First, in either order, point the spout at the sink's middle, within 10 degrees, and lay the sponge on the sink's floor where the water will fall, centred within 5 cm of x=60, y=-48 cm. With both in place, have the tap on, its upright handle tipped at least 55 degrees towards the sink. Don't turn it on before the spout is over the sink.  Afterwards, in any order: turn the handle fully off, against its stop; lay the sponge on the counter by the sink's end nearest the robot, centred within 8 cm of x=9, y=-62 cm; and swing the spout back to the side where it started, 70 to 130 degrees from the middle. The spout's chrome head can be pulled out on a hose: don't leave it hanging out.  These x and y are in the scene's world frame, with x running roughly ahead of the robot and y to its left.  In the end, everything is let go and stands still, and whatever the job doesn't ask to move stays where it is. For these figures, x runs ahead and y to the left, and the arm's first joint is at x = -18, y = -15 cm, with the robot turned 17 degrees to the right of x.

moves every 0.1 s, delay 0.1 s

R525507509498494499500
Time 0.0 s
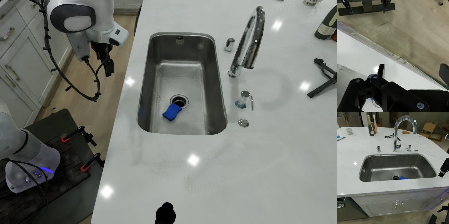C554 R438640404479597511452480585088e358553330

R550514518497488499500
R574520526495483498500
R589525532494480499500
R596528535493479499500
R598528536492478499500
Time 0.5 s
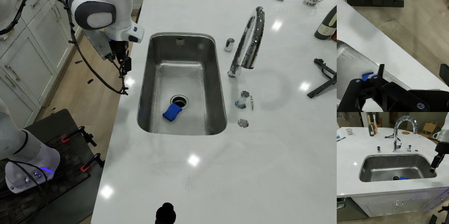C554 R458645411481598504437485576088e374555342

R597527535492478499500
R595525533492478500500
R593526532492479500500
R592529530493480500500
R588538529493482500500
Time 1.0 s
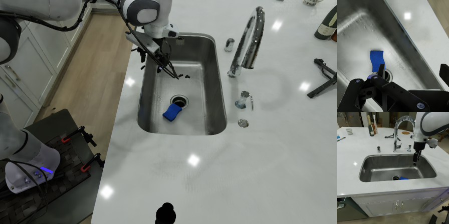C554 R490657423484598492419492559088e401570362

R584547527494484500500
R573560524495488500500
R565569522497492500500
R554574518498495500500
R545572514499496500500
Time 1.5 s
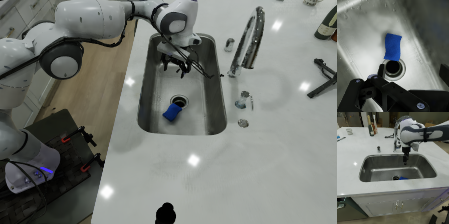C554 R513680431485598485413495548088e422597376

R532552509
R524542507
R516535505e511561503
R510520503
R507510501e504529500
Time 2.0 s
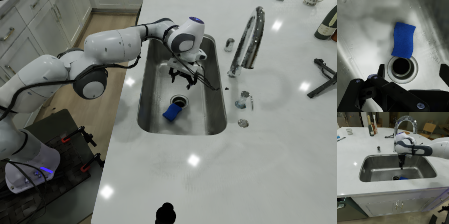C554 R520700433485597483412495547088e430621380

R506501501e503521500
R506496500e503516499
R504496500e502514499
R503497499
R502499499e502512499
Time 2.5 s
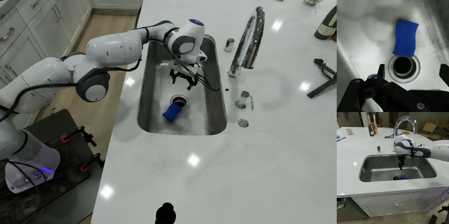C554 R521700433487598484411495546088e430625380

Re502511499
hold
hold
hold
hold
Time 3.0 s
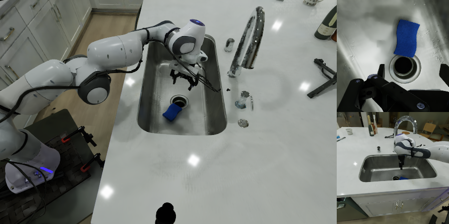C554 R522701433486598484411495546088e431628380

R498499500
R498499500
Re500497500
Re500497500
Re500497500
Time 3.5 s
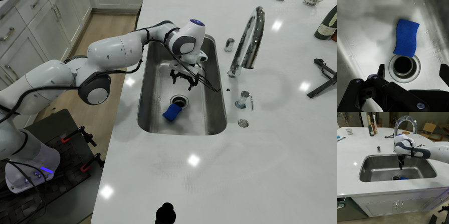C554 R521701433486598484411495546088e431628380

Re500497500
Re500498500
Re500500500
Re500503500
Re500506500
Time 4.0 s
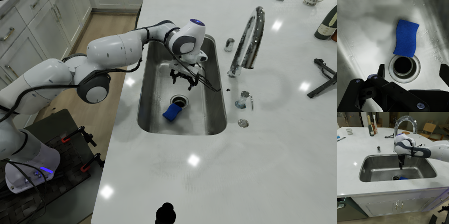C554 R521700433486598484411495546088e430626380

Re501508501
Re501510501
Re501510501
Re501510501
Re501510500
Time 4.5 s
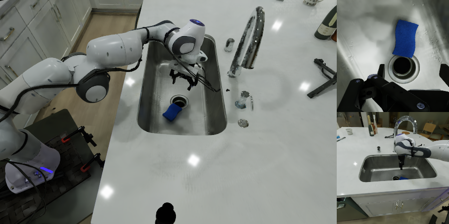C554 R521700433486598484411494546088e430625380

R502500499e501510500
R502500499e501510500
R498514497e498488500
R494528495500501500500e496478500
R488540492
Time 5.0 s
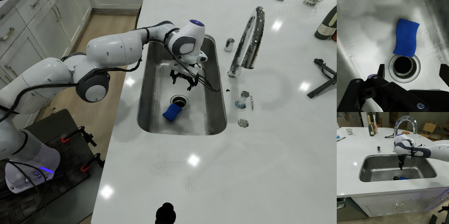C554 R522703433487598485411495546088e430624380

R483544489499502501500
R481544488
R480542489
R479541490499503501500
R479541490499503501500
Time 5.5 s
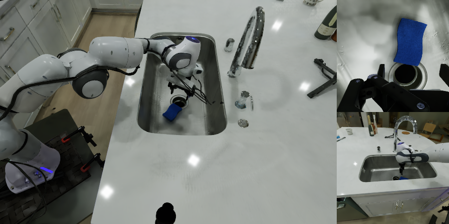C554 R517724429486598484412495546088e429620380

R480540491499503501500
R482539493499503501500
R485535495
R489529498
R492526500
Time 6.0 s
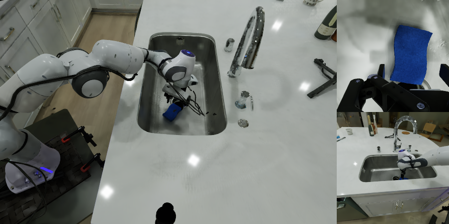C554 R512736425485598484412494547088e429620380

R494524502
R496522503
R497517504
R498516504
R498515504
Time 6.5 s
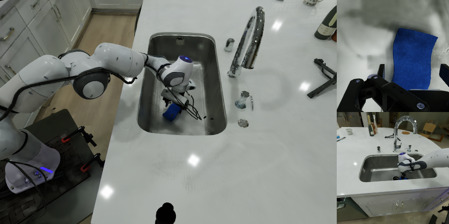C554 R511742424485597484412494547088e429622380

R498515504
R498516504
R498516504
R498515504
R498512505
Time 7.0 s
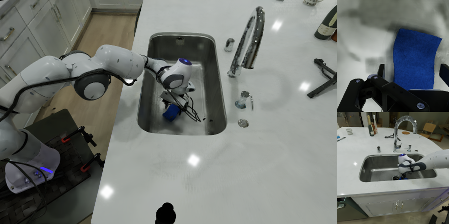C554 R510745424485597483412494547088e430623380

R499509505
R499507506
R499506506
R499506506
R499506506
R499506506
